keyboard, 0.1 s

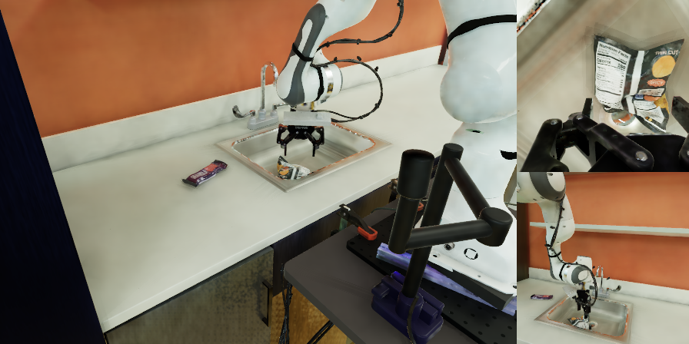R 136 563 1065, 0 100 0, -100 0 3, 83. Camera 657, 0 51 86, 100 -1 0

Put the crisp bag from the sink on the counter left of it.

> f7
